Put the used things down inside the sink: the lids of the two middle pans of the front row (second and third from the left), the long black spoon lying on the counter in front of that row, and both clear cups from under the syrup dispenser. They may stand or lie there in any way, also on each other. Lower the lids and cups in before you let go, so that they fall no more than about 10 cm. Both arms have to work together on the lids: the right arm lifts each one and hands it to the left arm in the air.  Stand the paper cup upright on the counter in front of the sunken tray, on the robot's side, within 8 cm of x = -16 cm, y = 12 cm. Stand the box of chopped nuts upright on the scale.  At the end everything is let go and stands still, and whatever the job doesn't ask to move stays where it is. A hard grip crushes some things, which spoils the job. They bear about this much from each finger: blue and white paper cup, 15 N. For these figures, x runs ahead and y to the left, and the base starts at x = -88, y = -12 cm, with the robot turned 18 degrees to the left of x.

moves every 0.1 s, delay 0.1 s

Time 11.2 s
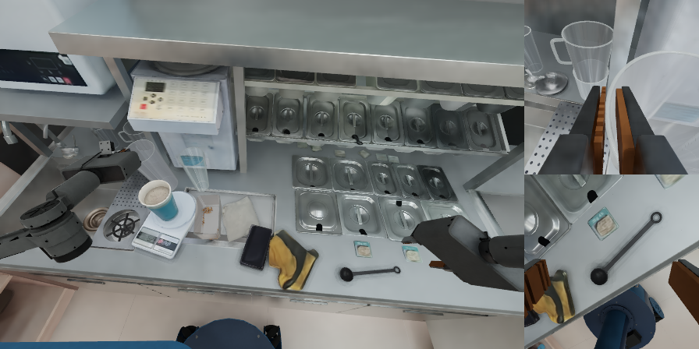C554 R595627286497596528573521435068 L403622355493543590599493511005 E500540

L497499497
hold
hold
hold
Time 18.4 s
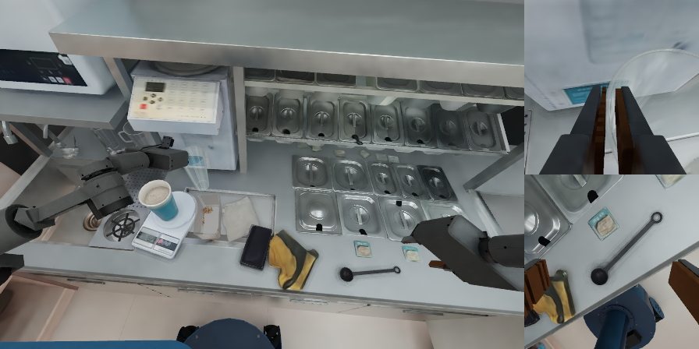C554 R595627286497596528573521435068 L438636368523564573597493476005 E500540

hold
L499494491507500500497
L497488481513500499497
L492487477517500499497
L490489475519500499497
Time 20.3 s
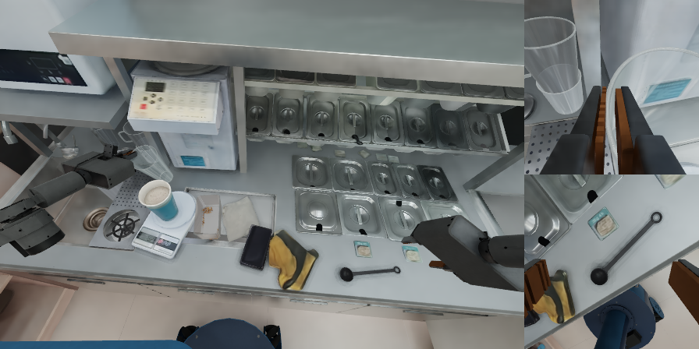C554 R595627286497596528573521435068 L400630361525544586596499473004 E500540

L438483487494500499497
L440481484493500499497
L441483482493499499497
L440487482494500500497
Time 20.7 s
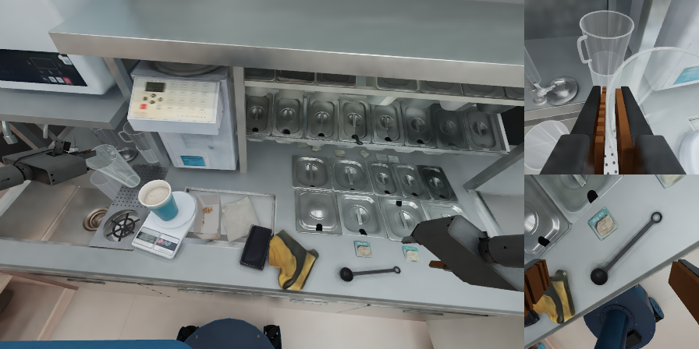C554 R595627286497596527573521435068 L375624355526552582596497471004 E500540

L440496481494500499497
L440503481493499499497
L447519484494499500497
L455532487495499499497
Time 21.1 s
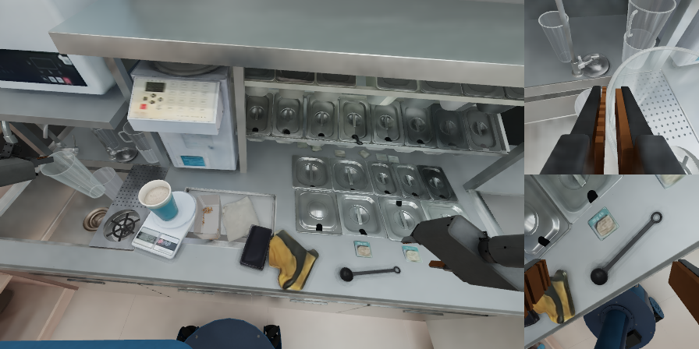C554 R595627286497596527573521435068 L350624347526559576596495471004 E500540

L475549493496499499497
L493559499
L501563501498500500497
L501563502
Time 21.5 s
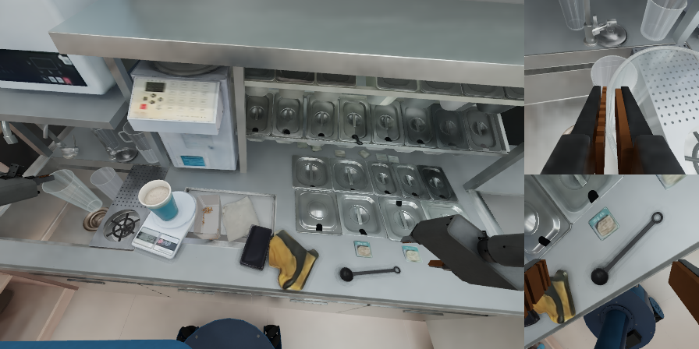C554 R595627286497596527573521435068 L341645345526562574596493472004 E500540

L502562502498500500497
L501561502
L501555502
L501549502
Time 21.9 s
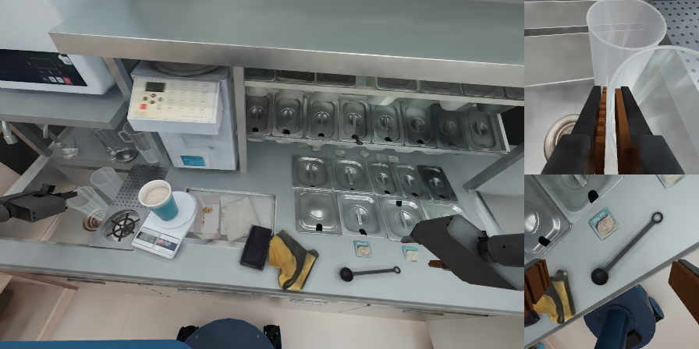C554 R595627286497596527573521435068 L341670346525564573596493473004 E500540

L501535502
L501522501
L501511500500500500531
L501503500500500500531
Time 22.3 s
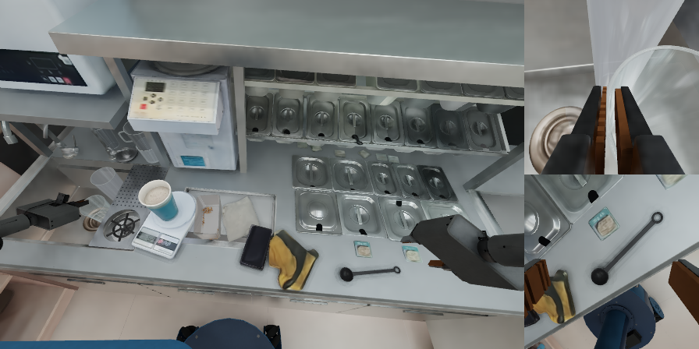C554 R595627286497596527573521435068 L341684346525564573596493473013 E500540

L500500500500500500512
hold
hold
hold
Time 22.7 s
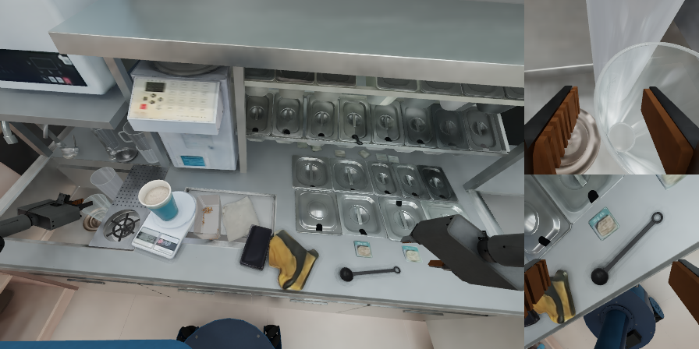C554 R595627286497596527573521435068 L341684346525564573596493473034 E500540

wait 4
L497487492
L494475485
L493459484498502501500
L494448486496503502500
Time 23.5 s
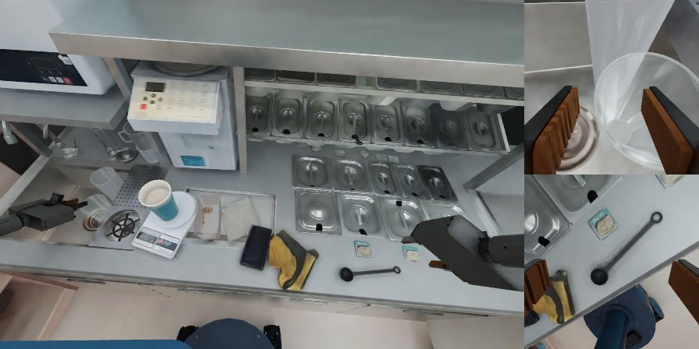C554 R595627286497596527573521435068 L341677343526565572596493472034 E500540

L498442491495504503500
L501440494494506504500
L515443495492506504500
L527447495491505504500
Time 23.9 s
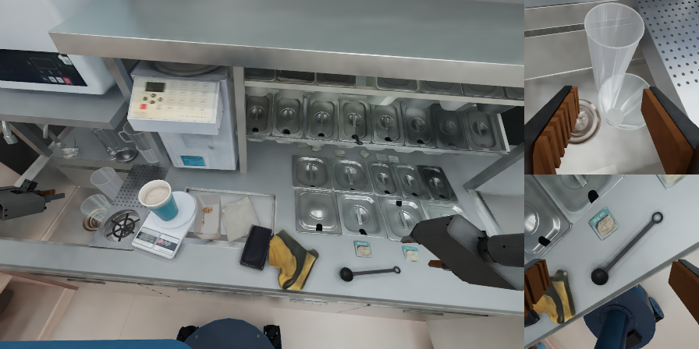C554 R595627287497596527573521435068 L340653338527572564594494466034 E500540

L540459494490503503500
L550469494490501503500
L555476494490502503500
L556478494490502502500
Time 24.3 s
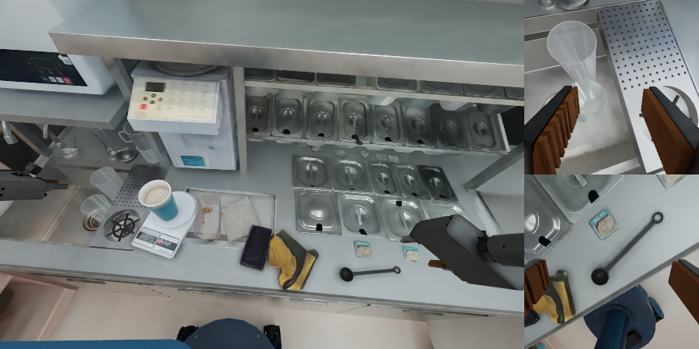C554 R595627287497596527573521435068 L358637336526582551593492465034 E500540

L557480494489501502500
L557480494489501503500
L557480493490501503495
L558481493490501503495
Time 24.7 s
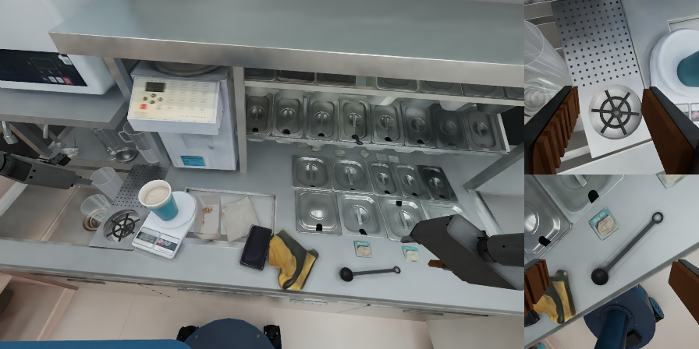C554 R595627287497596527573521435068 L382629334524590537593489466033 E500540

L558490494491501502500
L559498494493501502500
L548507495497501501500
L536513496
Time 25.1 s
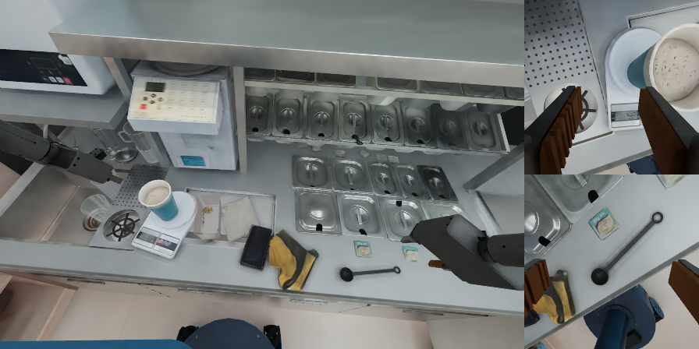C554 R595627286497596527573521435068 L406625332522594526593487466031 E500540

L517508498
L505502499
hold
hold
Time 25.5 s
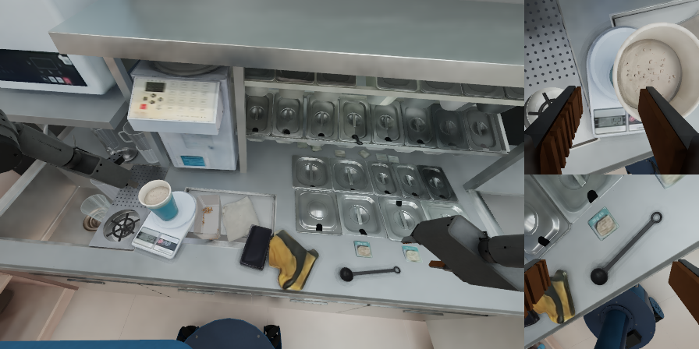C554 R595627286497596527573521435068 L413628331522594525593487466031 E500540

L503509502
L507518505
L508523506
L507525506
L505520504
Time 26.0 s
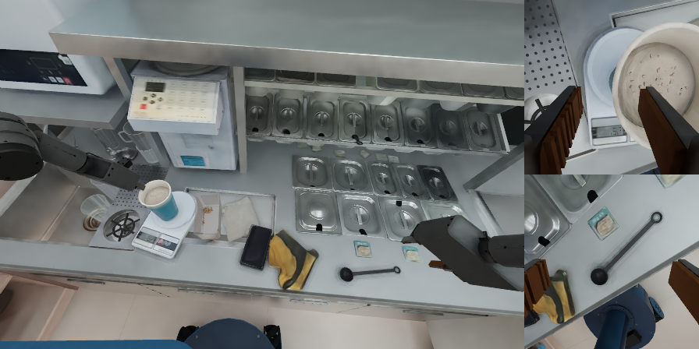C554 R595627286497596527573521435068 L415636333522594526593487466031 E500540

L503513503
L501506502499500500475
L501502500499500500475
L501500500500500500494
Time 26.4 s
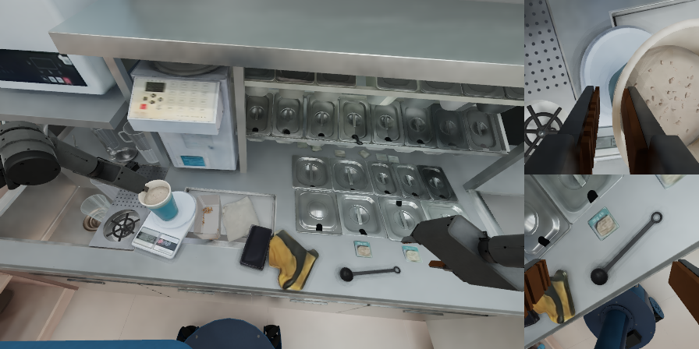C554 R595627286497596527573521435068 L416640335522594525593487466008 E500540

hold
hold
hold
L501492499500500500507
L501483497
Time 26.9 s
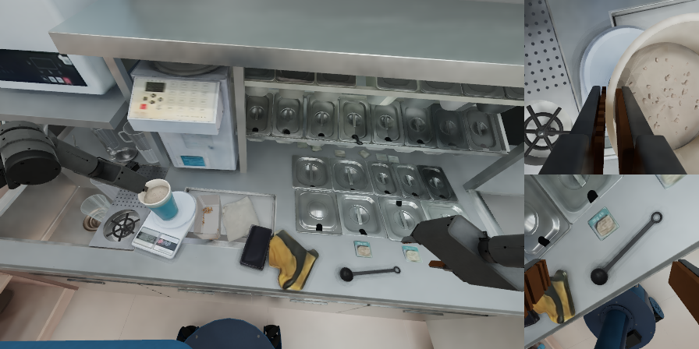C554 R595627286497596527573521435068 L416640334522594525593487467005 E500540

L505480493
L508481490
L505489493
L501497498
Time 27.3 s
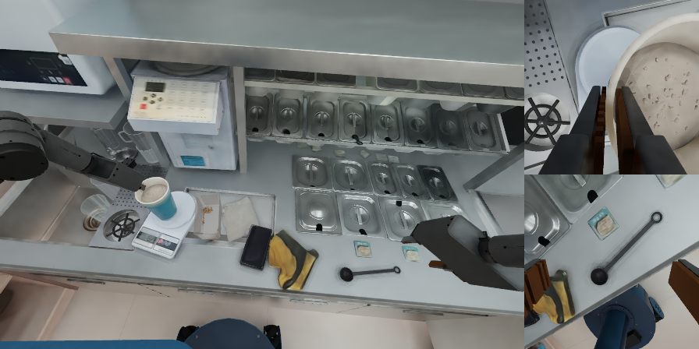C554 R595627286497596527573521435068 L418633331522594525593487466005 E500540

hold
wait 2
L506498486500502500500
L512497472500504500500
L517495462500505500500
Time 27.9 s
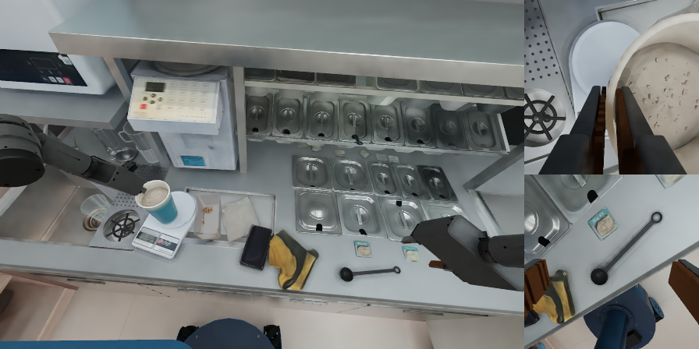C554 R595627286497596527573521435068 L420632327522594524592487464005 E500540

L519495456500506500500
L525496456501507500500
L529498459501507500500
L537503467500507500500
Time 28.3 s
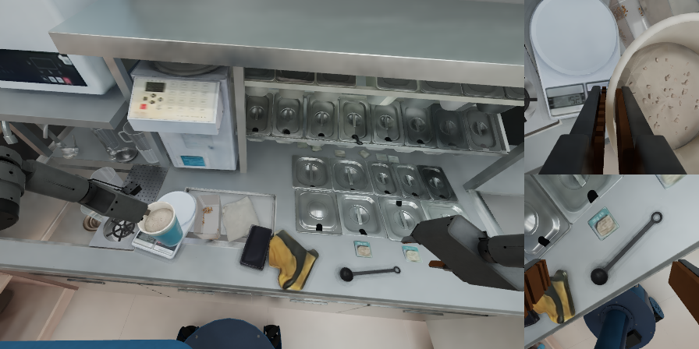C554 R595627286497596527573521435068 L430631309525594523589487456005 E500540

L543507474500508500500
L547511483500508500500
L549514491500507500500
L545518494500506500500
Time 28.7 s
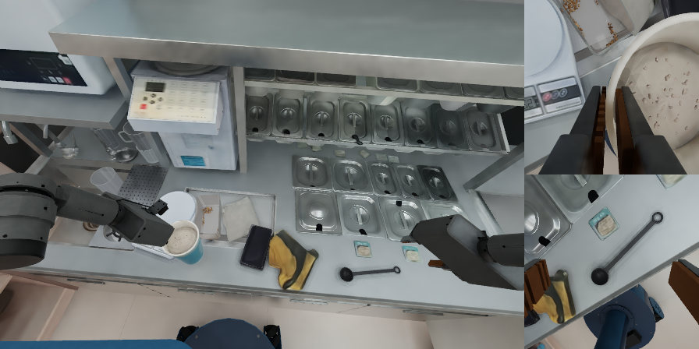C554 R595627287497596527573521435068 L448634300527594520584487447005 E500540

L541521495500506500500
L524526497500503501500
L509529498
L502522500
